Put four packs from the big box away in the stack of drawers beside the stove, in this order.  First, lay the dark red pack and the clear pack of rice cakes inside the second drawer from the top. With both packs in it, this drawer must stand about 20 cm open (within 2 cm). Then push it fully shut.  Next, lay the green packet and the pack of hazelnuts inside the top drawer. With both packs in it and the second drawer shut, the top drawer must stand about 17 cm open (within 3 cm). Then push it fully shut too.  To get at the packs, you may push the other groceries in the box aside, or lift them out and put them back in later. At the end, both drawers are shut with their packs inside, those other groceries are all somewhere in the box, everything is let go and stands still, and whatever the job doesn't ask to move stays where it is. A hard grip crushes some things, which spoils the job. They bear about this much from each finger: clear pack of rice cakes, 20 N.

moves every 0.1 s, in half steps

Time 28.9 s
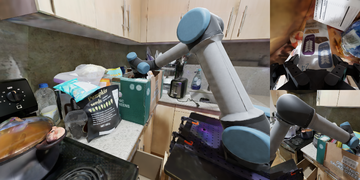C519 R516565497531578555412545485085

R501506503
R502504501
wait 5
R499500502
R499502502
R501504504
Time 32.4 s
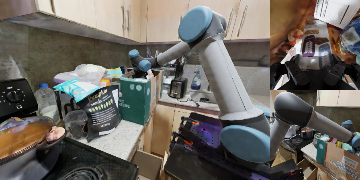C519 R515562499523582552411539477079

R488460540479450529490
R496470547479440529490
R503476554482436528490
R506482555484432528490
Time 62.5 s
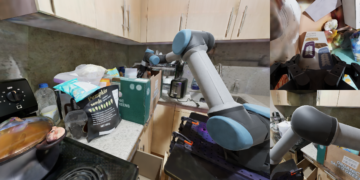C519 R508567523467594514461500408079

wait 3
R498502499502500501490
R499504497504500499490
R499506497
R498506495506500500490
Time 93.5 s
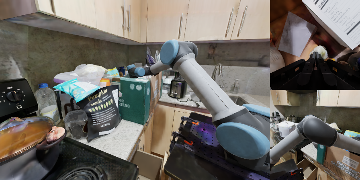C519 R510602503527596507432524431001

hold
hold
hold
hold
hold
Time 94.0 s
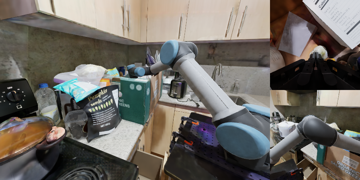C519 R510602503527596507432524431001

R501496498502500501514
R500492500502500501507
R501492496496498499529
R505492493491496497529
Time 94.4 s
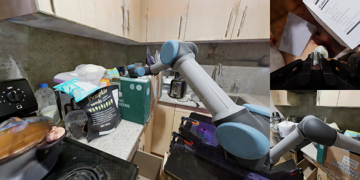C519 R511602503527596507432524431010

R505494491487492495540
R506498489483492494540
R508500490481490493540
R508502488479490493540
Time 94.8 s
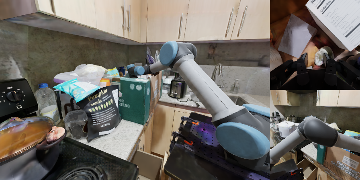C519 R511601502529596502435521427046

R507502492483492494532
R506502496489494496523
R503500497494498498515
R502500501498498499505
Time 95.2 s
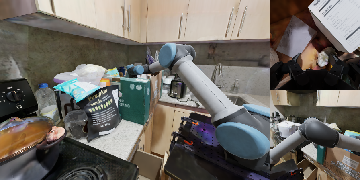C519 R512602501531595497437518424073

hold
hold
R502494501
R502488501
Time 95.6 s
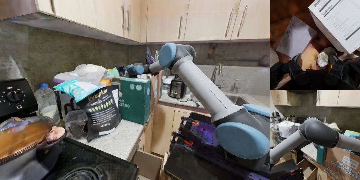C519 R512602501531595497438518424073

R496488494497508503500
R489488488496514505500
R483490481495520509500
R479494476494524511500
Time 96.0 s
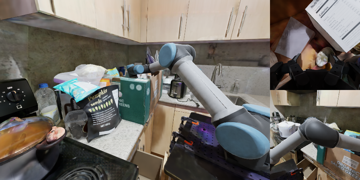C519 R511601500530595494434516427073

R478498473492526510495
R476498473492528512495
R482496479495522509495
R486496485495514507490
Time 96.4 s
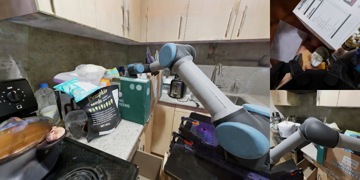C519 R508601496525596488426511433068

R493496491499508504500
R495496496
R499494497
R498494499502502501504
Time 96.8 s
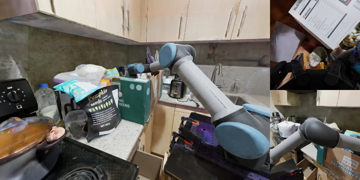C519 R507601496523596487424509435063

R498494499500502500505
R500494500500500500505
R500496500500500500505
R500496500
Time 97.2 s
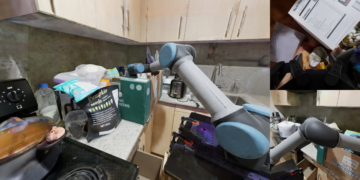C519 R507601496523596487424509436068

R499496502
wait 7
R496514499
R494526500
R492534499
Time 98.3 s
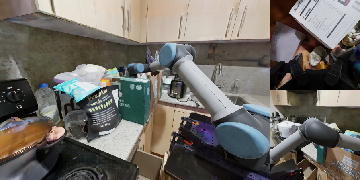C519 R507601496523596487424509435068

R492540499
R492540499
R494540498
R495540496
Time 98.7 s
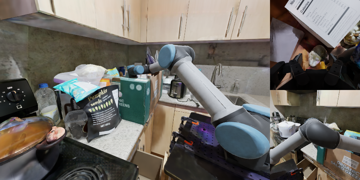C519 R507604497523597487424510436068

R495540496
R496534494
R496528494
R496522492
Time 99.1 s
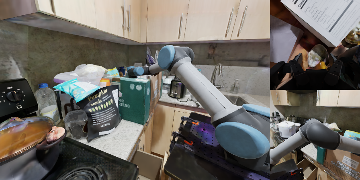C519 R506607497523597488424510436068

R498518493
R498516493
R498516493
R498516493
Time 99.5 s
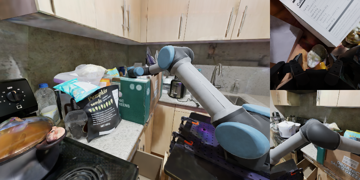C519 R506608497523596487424510436068

R498512493
R499508496
hold
hold
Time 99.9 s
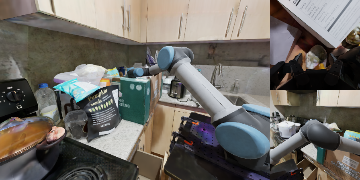C519 R506609496523596487424509435068

hold
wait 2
R500498500500500500491
R500498500500500500491
R500498500500500500491
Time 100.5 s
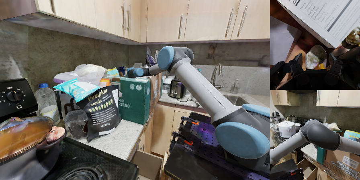C519 R506609496523596487424509435064

hold
hold
hold
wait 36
R500500500500500500509
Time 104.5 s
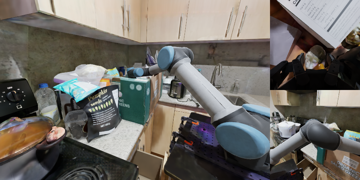C519 R506609496523596487424509435058

R499498502500500500509
R500500500500500500509
R500500500500500500509
R500502500500500500492
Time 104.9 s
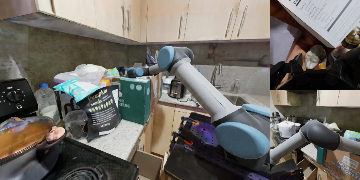C519 R506609496523596487424510435067

R500502500500500500490
R500502500500500500490
R500502500500500500490
hold
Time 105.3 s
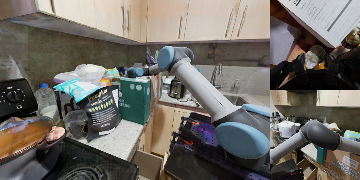C519 R506609496523596487424510435058

hold
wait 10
R501500498500500500509
R501500498500500500509
R501500498500500500509
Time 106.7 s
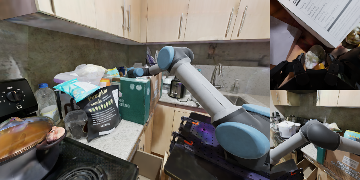C519 R506609496523596487424510435061

R500500500500500500509
R500498500500500500492
R500498500500500500490
R500498500500500500490
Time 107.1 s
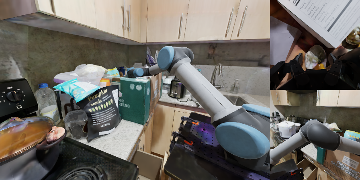C519 R506609496523596487424510435063

R500498500500500500490
hold
hold
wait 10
R499498502500500500509
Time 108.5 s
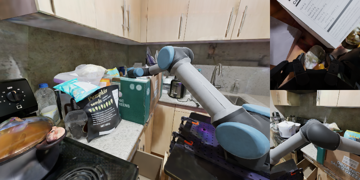C519 R506609496523596487424510435057

R499498502500500500509
R499500502500500500509
R500500500500500500509
R500502500500500500492
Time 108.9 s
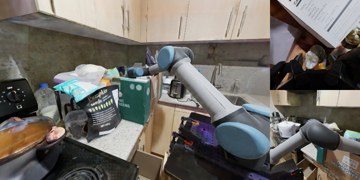C519 R506609496523596487424510435066

R500502500500500500490
R500502500500500500490
R500502500500500500490
hold
